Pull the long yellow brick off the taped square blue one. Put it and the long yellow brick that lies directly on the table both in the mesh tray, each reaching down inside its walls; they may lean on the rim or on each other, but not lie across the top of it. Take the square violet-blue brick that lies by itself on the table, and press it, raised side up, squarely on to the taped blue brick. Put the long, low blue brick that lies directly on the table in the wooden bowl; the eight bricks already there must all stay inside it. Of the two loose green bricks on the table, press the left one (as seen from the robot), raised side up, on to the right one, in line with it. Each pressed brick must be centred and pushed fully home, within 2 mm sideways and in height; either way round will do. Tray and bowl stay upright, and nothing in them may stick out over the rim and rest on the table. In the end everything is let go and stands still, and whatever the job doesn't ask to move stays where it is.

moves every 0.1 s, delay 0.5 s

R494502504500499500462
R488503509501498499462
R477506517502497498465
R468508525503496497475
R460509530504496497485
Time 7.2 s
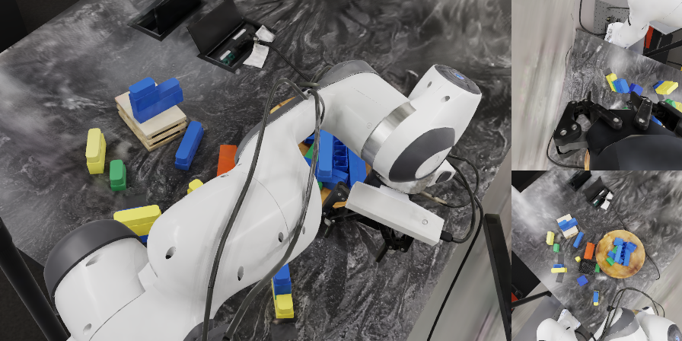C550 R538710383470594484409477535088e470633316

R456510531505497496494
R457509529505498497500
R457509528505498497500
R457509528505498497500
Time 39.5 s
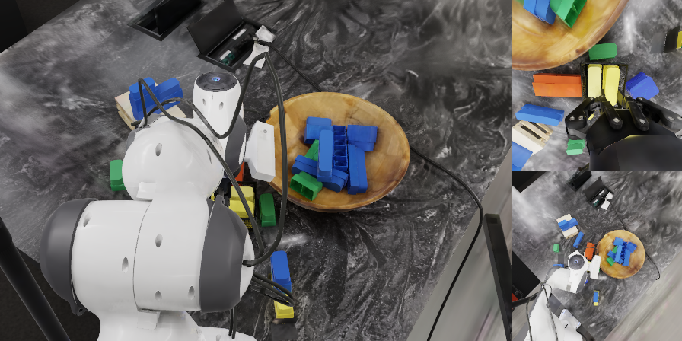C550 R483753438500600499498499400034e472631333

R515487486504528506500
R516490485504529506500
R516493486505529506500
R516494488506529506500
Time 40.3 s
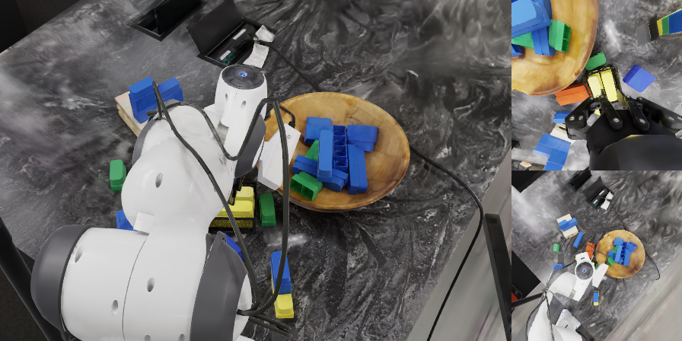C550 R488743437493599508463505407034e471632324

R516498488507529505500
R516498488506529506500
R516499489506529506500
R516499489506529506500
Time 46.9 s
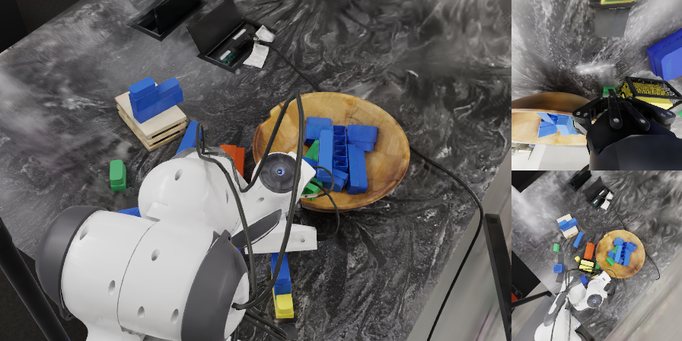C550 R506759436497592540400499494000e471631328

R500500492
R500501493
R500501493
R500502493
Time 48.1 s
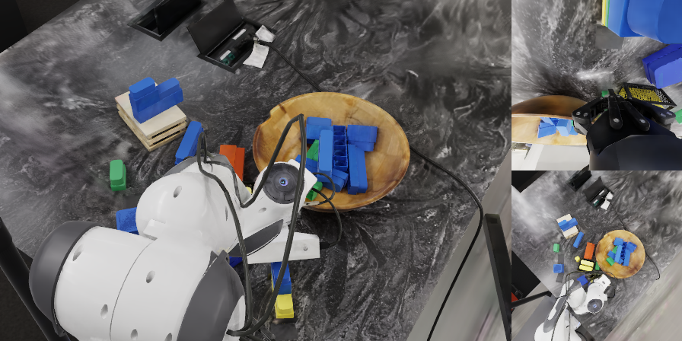C550 R506759432496591541400499491000e470632323

hold
hold
hold
hold
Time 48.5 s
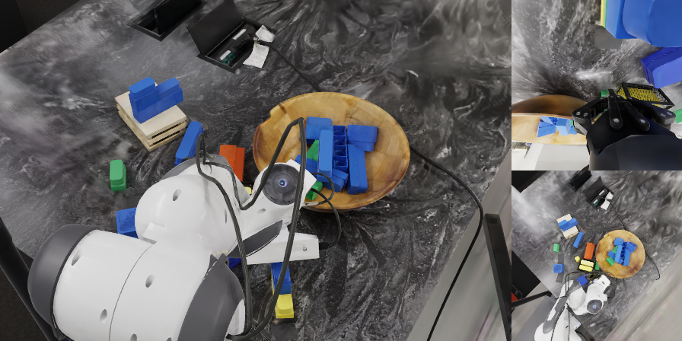C550 R505759432495591541400499491000e470632322

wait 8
R502494500
R502488499
R502485499500503500500
R500484498500506500500
R498485499501513500500
R497487500501518500500
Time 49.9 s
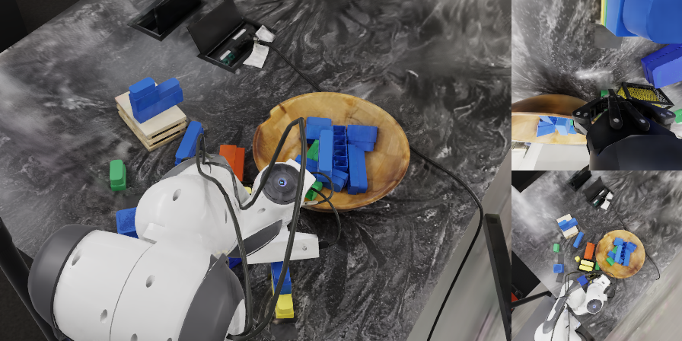C550 R505759432495591541400499491000e470632322

R497490501502522499500
R500493502502524498500
R501496501503526497500
R502498500503526497500
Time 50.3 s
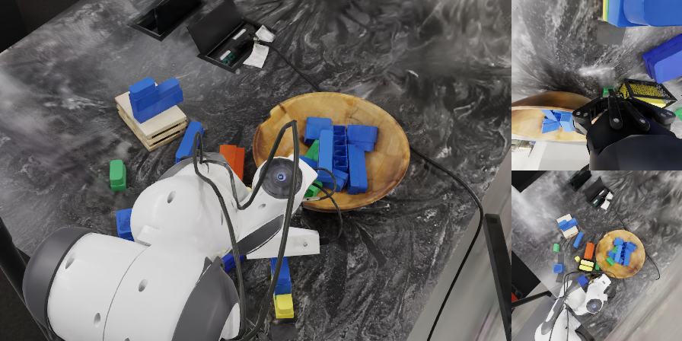C550 R507756433498591541400500495000e468632321

R503499500502526497500
R505499500502526497500
R506499500502527497500
R507498502502527497500
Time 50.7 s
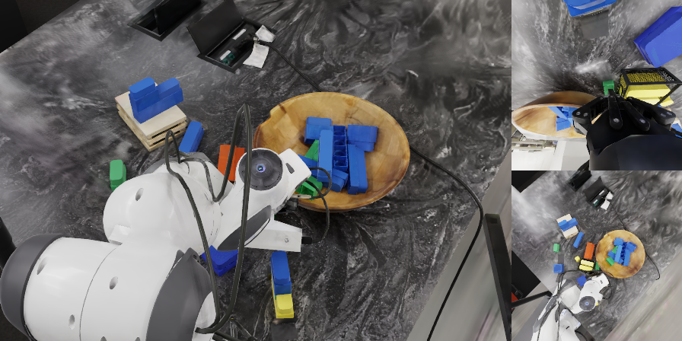C550 R506753436506590543401500516000e462633322

R507496503502527497500
R508496504502527497500
R508496500501519497500
R508498499500519497500
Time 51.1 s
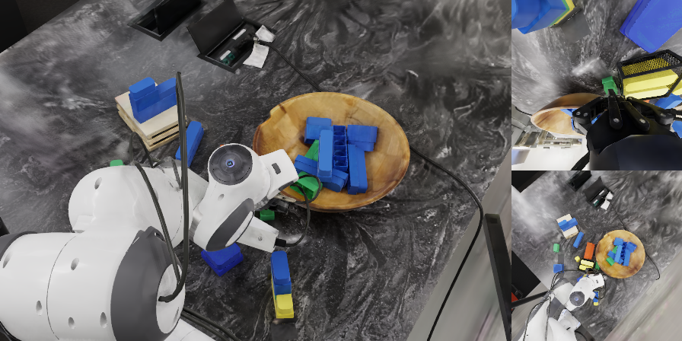C550 R505752439518589542408500540000e453634326

R508499498500521498500e452522512
R508499497499517498500e458520510
R507501497499515498500
R507502498499514498500
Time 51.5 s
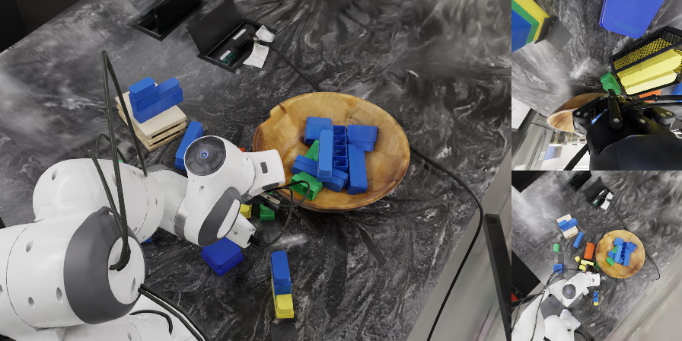C550 R505752442529587539421499562000e443636331

R506503496499511499500
R506503495498508499500
R506503493498505499500
R505503492498504500500
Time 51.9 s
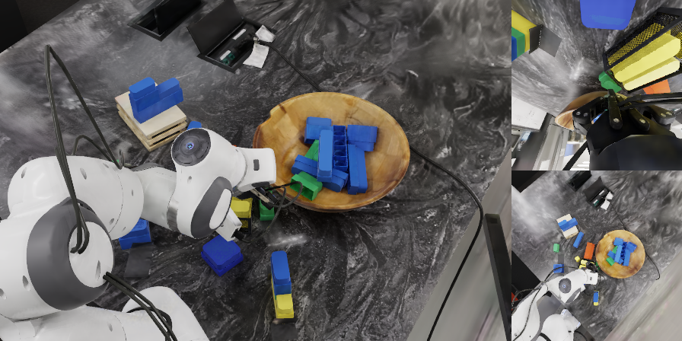C550 R505751444536586535432498574000e435639335

R505503492498504500500
R504503492498503500500
R504501494498502499500
R503500496
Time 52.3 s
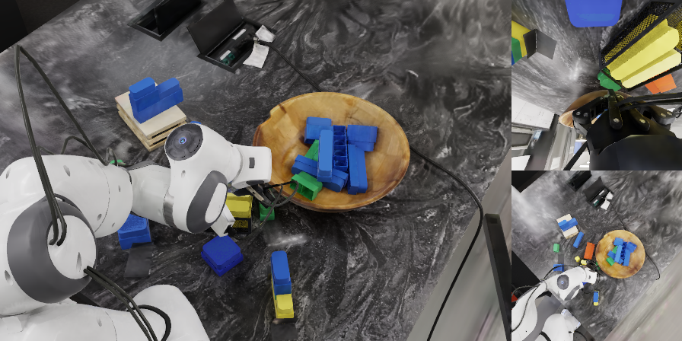C550 R506751445540585533438498578000e430642337

R502499498
hold
hold
hold
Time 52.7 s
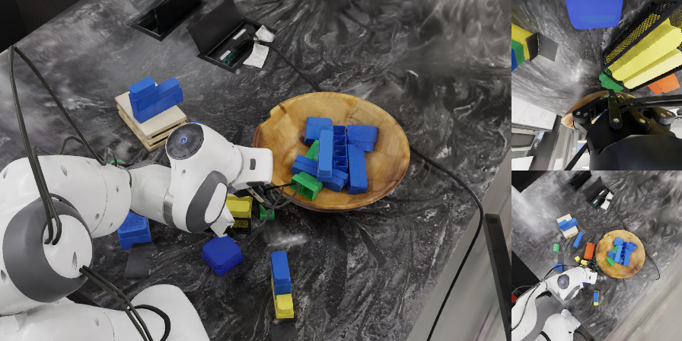C550 R506752444540586532440499580000e429642337

hold
hold
hold
hold
